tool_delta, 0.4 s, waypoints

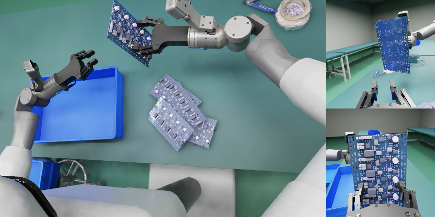R -210 531 330, -99 0 15, 15 0 99, 67. L -378 577 309, 91 -17 39, 39 0 -92, 25. Camera 852, -25 94 22, 97 26 0

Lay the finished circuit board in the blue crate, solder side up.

R497508511476503499459 L493507518512495497501
